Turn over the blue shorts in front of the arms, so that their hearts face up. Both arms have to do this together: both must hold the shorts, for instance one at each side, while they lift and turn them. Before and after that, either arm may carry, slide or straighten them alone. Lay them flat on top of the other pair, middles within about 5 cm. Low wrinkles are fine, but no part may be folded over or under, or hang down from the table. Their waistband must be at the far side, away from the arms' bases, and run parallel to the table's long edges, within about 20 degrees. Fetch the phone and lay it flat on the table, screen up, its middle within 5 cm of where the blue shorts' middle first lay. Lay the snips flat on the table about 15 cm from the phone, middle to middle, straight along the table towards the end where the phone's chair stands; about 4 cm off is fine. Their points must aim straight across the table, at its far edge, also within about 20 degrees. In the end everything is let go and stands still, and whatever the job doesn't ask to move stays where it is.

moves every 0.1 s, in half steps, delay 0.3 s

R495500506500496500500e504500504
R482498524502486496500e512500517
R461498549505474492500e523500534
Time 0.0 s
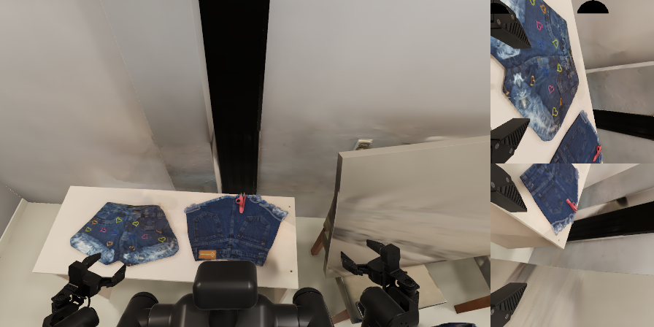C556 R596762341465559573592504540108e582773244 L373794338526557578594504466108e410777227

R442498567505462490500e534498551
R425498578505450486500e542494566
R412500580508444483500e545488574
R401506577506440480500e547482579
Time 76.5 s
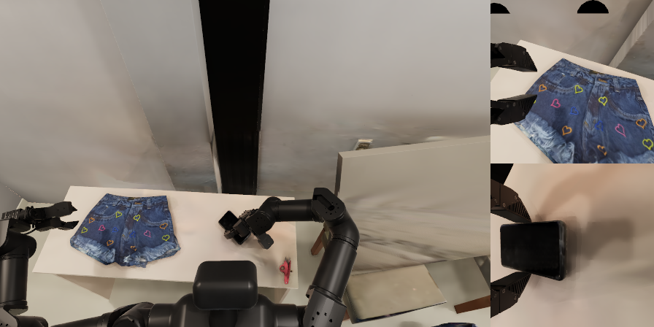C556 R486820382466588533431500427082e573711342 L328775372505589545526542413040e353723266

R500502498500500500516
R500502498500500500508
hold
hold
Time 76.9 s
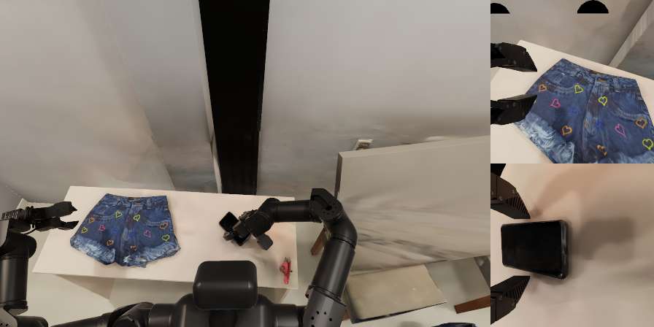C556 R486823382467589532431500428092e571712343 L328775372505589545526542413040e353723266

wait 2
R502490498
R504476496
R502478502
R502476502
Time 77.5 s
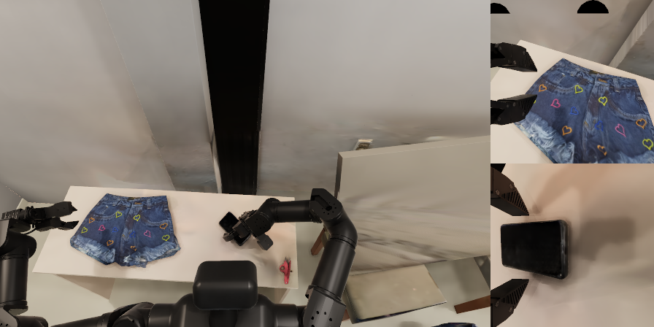C556 R486823381467589532431500428099e572712343 L328775372505589545526542413040e353723266

R504474498
R504468500
R504466500
R504476502
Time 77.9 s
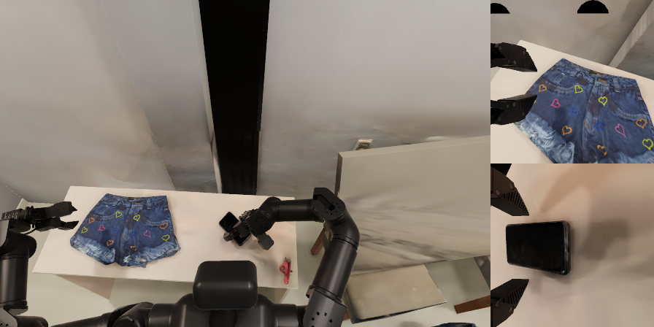C556 R487820381467589532431500428099e573710342 L328775372505589545526542413040e353723266

R504476502
R504472498
R502476502
R502490504
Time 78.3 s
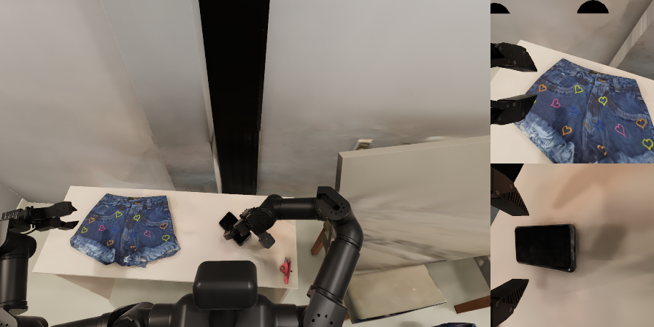C556 R487815380467589532431500428099e575707341 L328775372505589545526542413040e353723266

hold
hold
hold
R514498501500504500500e511498495
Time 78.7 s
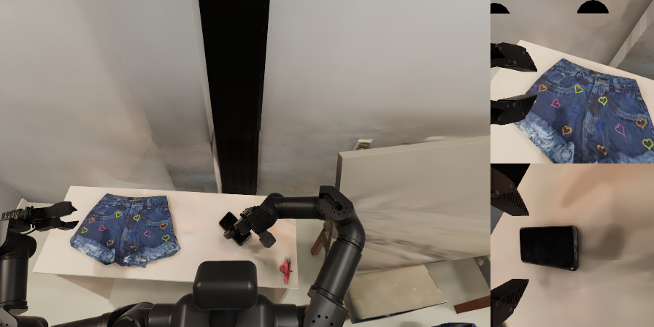C556 R488811380467589532431500428099e576705341 L328775372505589545526542413040e353723266

R552498501498516498500e534496483
R601500493495532493500e563492466
R639502478491546491500e585492447
R659502454487554491500e601494427
R663504424481560490500e607502409
R650502393477564492500e604510393
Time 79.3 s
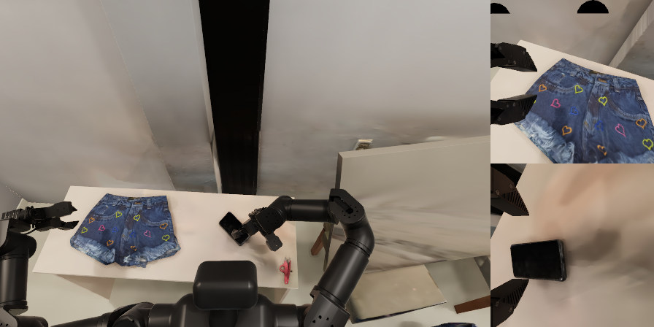C556 R502811379475590535420501440099e585705335 L328775372505589545526542413040e353723266

R623500367470560495500e593520384
R588498349466554499500e579530383
R553492354468546501500e560536389
R524488368472536503500e543536403
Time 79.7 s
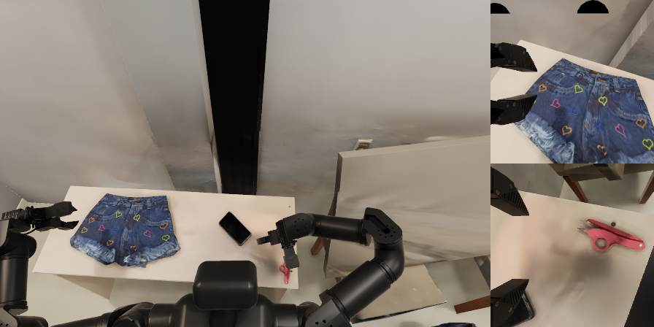C556 R531812365494595529403502475099e603705320 L328775372505589545526542413040e353723266

R505488396477526506500e527532424
R498492438486514505500e514520455
R498496478494506501500e505508484
hold
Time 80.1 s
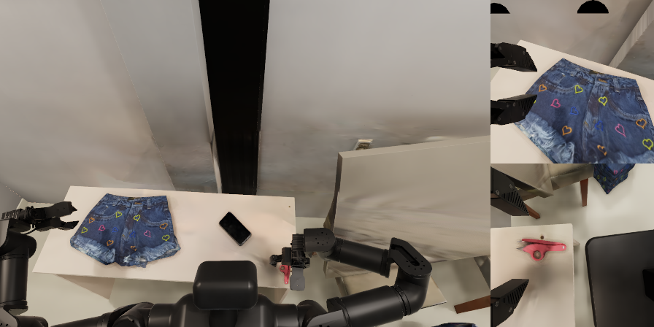C556 R545811335502600506400501509099e616712298 L328775372505589545526542413040e353723266

hold
hold
hold
R500508500500500500486
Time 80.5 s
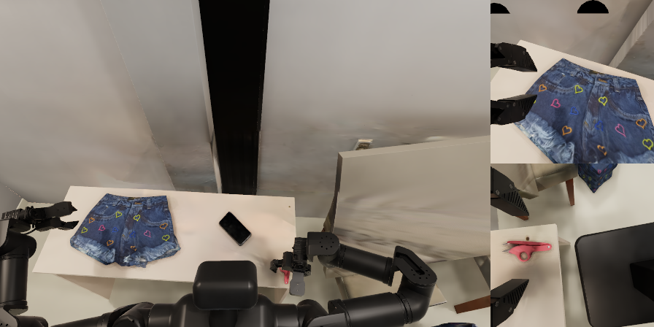C556 R545810327500600500401500515099e618714292 L328775372505589545526542413040e353723266

R500516500500502500486
R498526500500502500462
R498530498500502500468
R500528496498500500478
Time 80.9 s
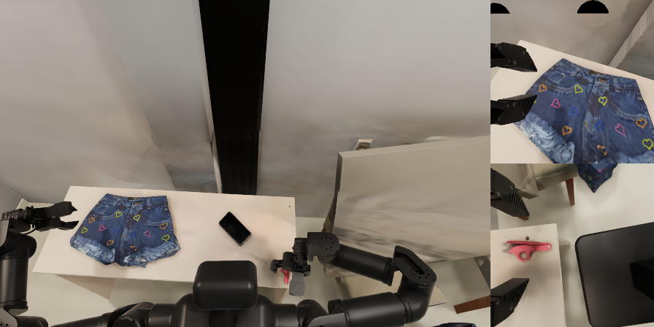C556 R545810327500600500401500515094e618714293 L328775372505589545526542413040e353723266

R500528496498500500476
R500530498500502500482
R500528496498502500487
R500528496498500500492
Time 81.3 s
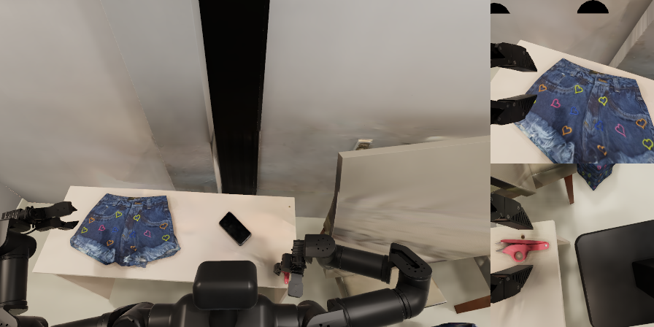C556 R544816328500600500401500516058e617714296 L328775372505589545526542413040e353723266

R500526498500498500495
R502516496
R502506498498500498460
R500502500500500500460
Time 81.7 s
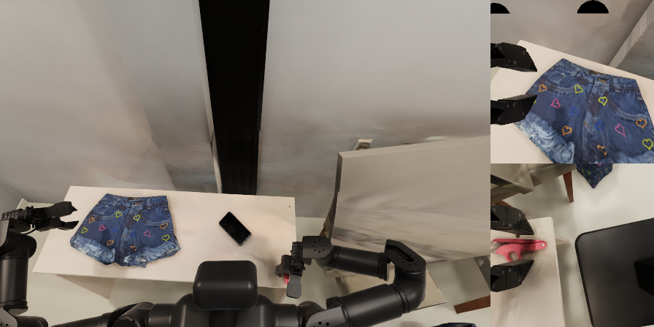C556 R544821328499600500401499517042e616714299 L328775372505589545526542413040e353723266

R500502500500500500470
R500502500500500500484
R500502500500500500484
R500502500500500500484
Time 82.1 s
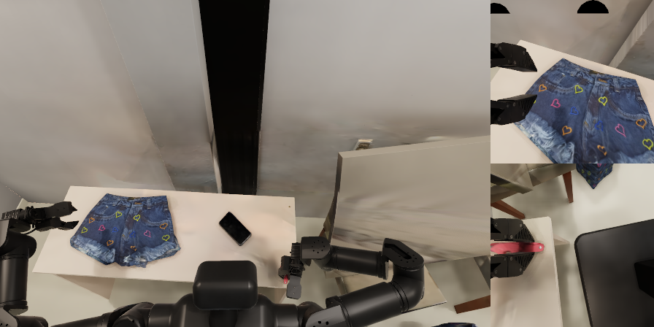C556 R544822327500600500401500517016e615714300 L328775372505589545526542413040e353723266

R500490500
R500478500
R498468504
R497470506
R497470506
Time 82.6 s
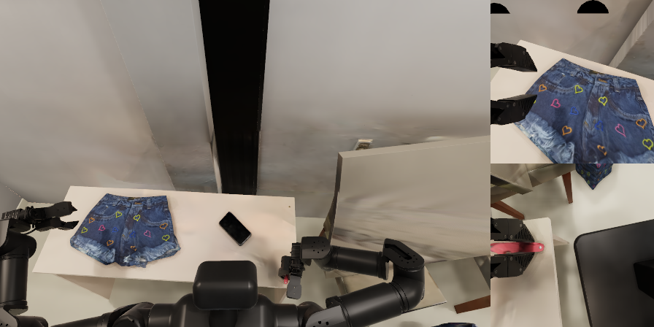C556 R545821327500600499401500517016e616714299 L328775372505589545526542413040e353723266

R498468504
R498466504
R498470504
R497482506
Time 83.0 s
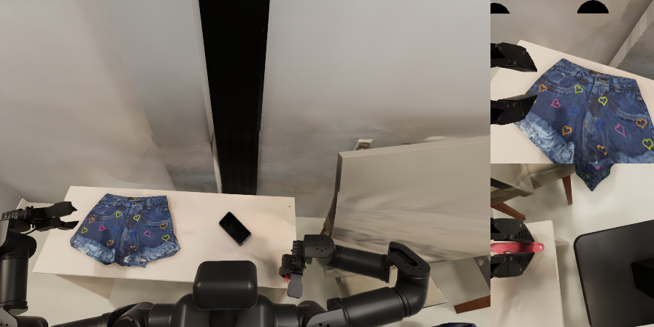C556 R545816327500600499401500517016e617714296 L328775372505589545526542413040e353723266

R500492504
R500498502
hold
hold
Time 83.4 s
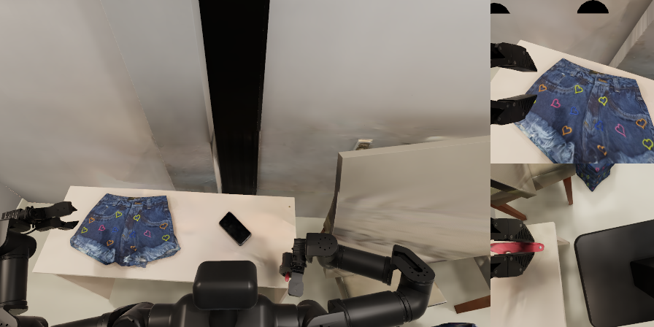C556 R544812327500600500401500517016e618714293 L328775372505589545526542413040e353723266

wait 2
R503500508e497496508
R510508527500496496490e491486527
R520516550499494492490e481476556
R520520572497490492490e467470579
R514520594499488492490e453466594
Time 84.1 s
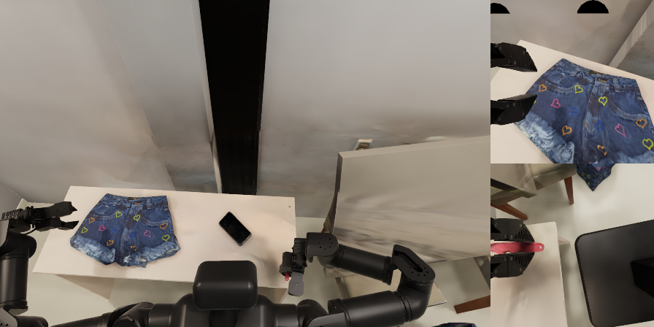C556 R545812329500600500401500516016e617713295 L328775372505589545526542413040e353723266

R494516608501488494490e438468603
R472510610500486496490e426476604
R448506606500486500490e417484597
R429502594500486504490e416490587
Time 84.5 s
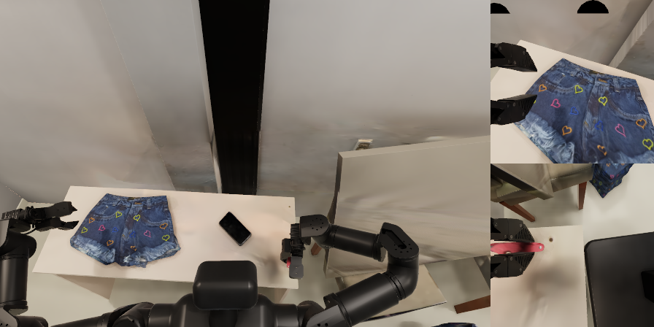C556 R547815344504600499401505509016e609707311 L328775372505589545526542413040e353723266

R425500578501488506490e421496569
R433498556501490506490e437500549
R455500530500494504490e461502529
R481502510e483502511
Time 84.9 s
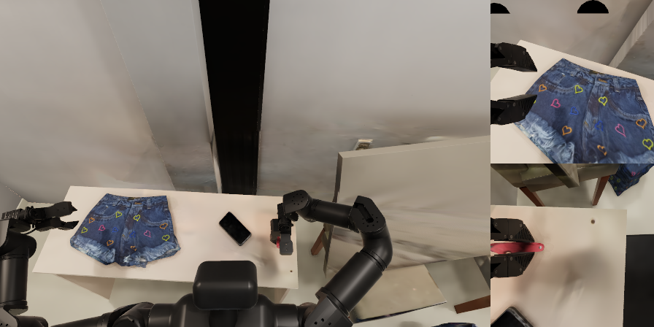C556 R535816365503600500400503499016e594704329 L328775372505589545526542413040e353723266

hold
hold
hold
hold
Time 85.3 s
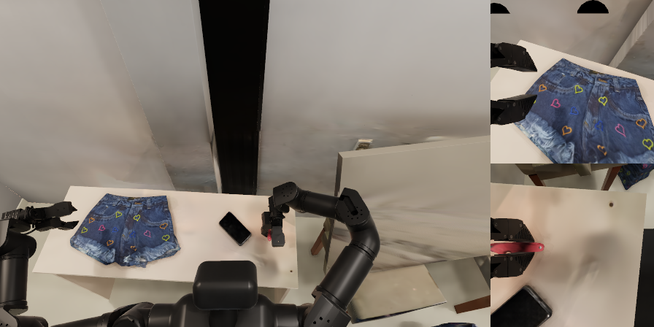C556 R527815371500600501400500495016e586704335 L328775372505589545526542413040e353723266

R500508498
R500516498
R502524498
R502528498
R502524500
R502520500498500500490
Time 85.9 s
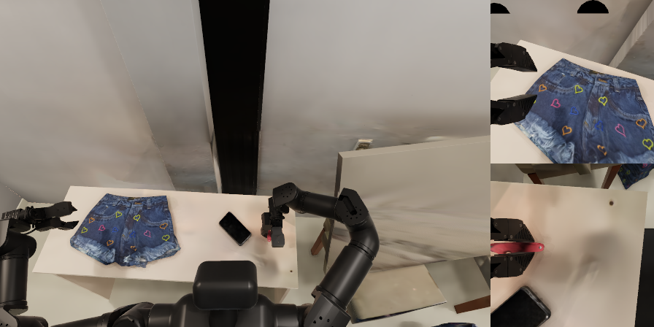C556 R527817370500600500400500495016e586705335 L328775372505589545526542413040e353723266

R502518500
R502512498500500500524
R500504498500500500524
R500504498500502500520
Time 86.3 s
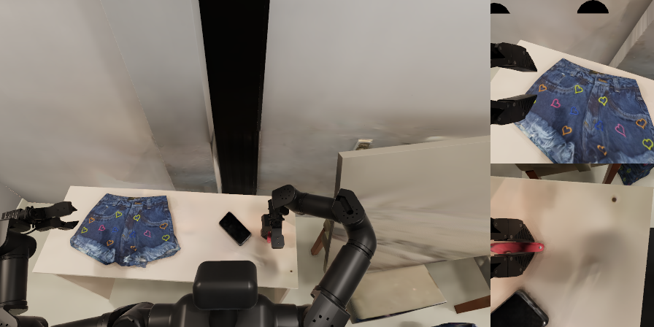C556 R527822370500600500400500496016e585707336 L328775372505589545526542413040e353723266

R500500500500502500508
hold
hold
hold
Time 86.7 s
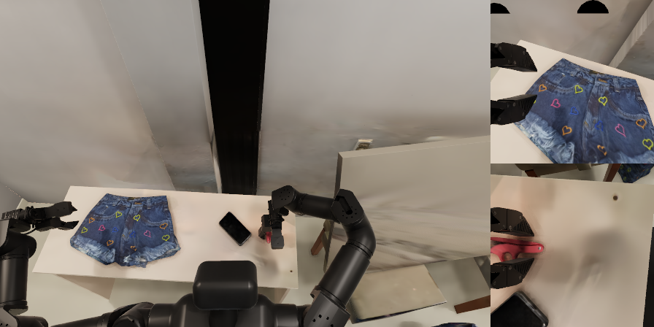C556 R527823371500600500400500496038e585707336 L328775372505589545526542413040e353723266

hold
R502488500500500500505
R502476500500500500505
R500476504
R498474504500500500512
R498470502500500500511
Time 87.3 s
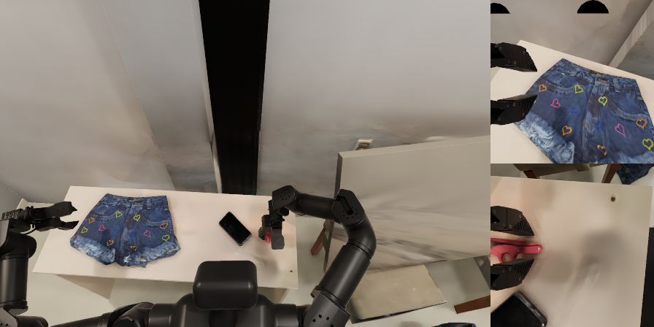C556 R528822370500600499400500496041e585707336 L328775372505589545526542413040e353723266

R497466506502500502508
R498466504
R500468504
R498468504502498500506
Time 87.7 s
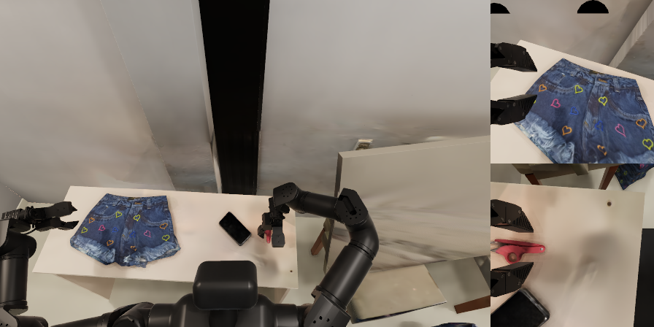C556 R528816370500600499400500496052e586704335 L328775372505589545526542413040e353723266

R497468506502500500506
R497474506500500500505
R498486504
R498494504
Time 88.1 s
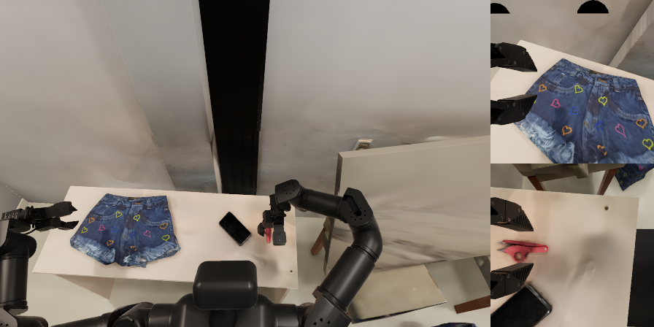C556 R528811370500600499400500496056e588702334 L328775372505589545526542413040e353723266

R498496504
R498498504
R498498504
R498498504
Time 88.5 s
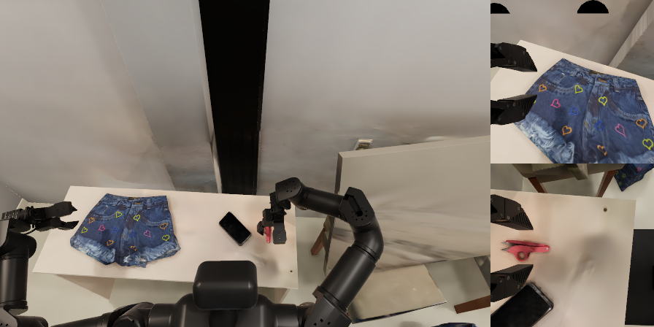C556 R528808370500600499400500496059e589700333 L328775372505589545526542413040e353723266

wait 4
R512492497e511498491
R545476486498502498500e537494471
R587458470499506494500e565490444
R611444452496506496500e586494417
R612438436e594504398
R601442431e589518386
R581450427502500504500e575532386
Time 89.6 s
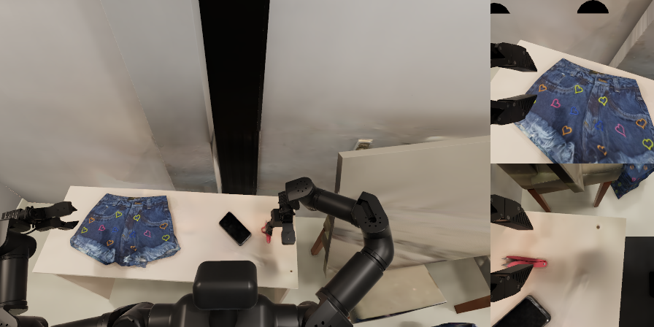C556 R540802366503600498400503497059e596700325 L328775372505589545526542413040e353723266

R556462435503498506500e558540397
R535474451503498506500e537540419
R517486469504498504500e520528452
R505494486e508512479
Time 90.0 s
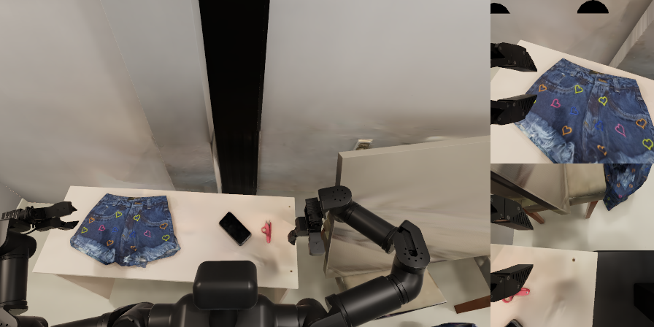C556 R560791352503600497400503497059e612703304 L328775372505589545526542413040e353723266

R500498496
hold
hold
hold
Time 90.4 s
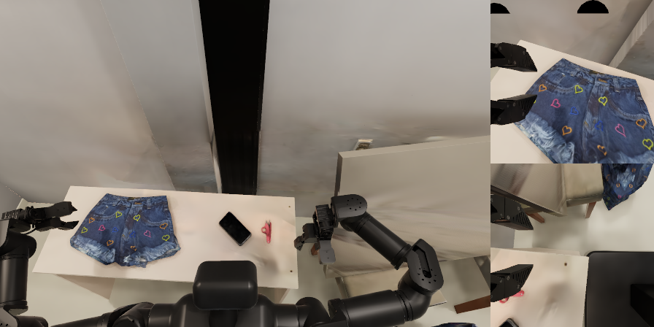C556 R563788347500600499400500496059e617708295 L328775372505589545526542413040e353723266

hold
hold
hold
hold
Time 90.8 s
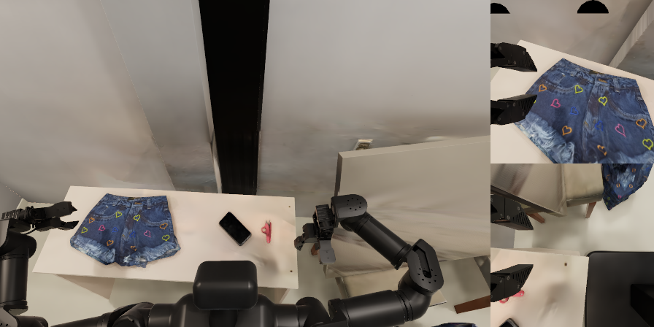C556 R563788347500600499400500496059e617708295 L328775372505589545526542413040e353723266

hold
hold
hold
hold
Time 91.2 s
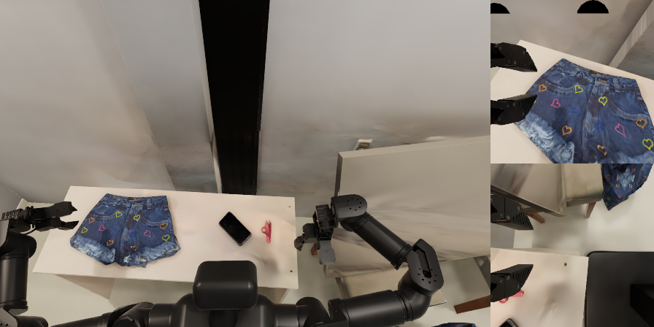C556 R563788346500600499400500496059e617708295 L328775372505589545526542413040e353723266

hold
hold
hold
hold
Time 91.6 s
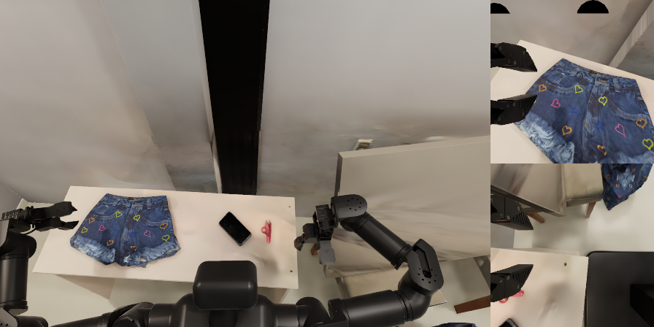C556 R563788346500600499400500496059e617708295 L328775372505589545526542413040e353723266

done
